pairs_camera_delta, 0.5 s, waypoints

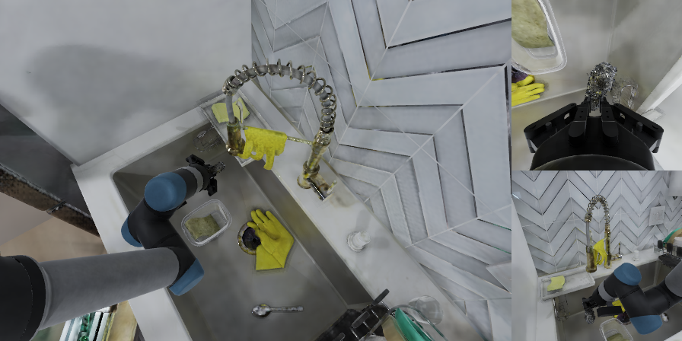R -141 3 854, 18 -15 97, -54 -84 -3, 15. Camera 727, 0 -45 -89

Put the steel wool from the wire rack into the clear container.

position x=+1 y=+118 z=+3 rotation rx=-26.2 ry=-6.6 rz=-11.3 grip=-15
